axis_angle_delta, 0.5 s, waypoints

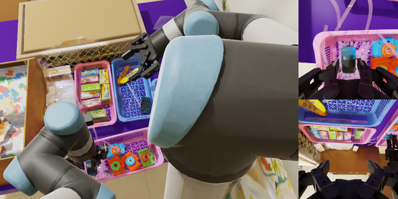R 517 10 184, -14 81 -58, -99 -17 0, 77. L 280 152 34, 0 0 -100, 18 -98 0, 37. Camera -2 -3 806, 54 -5 -84, -10 -99 0

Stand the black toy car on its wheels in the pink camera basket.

right position: 0.0 0.0 0.0; rotation: -0.30 -0.95 0.00 0.1; gripper: 7.8
left position: 0.0 0.0 7.3; rotation: -0.61 -0.79 -0.10 0.2; gripper: 3.7
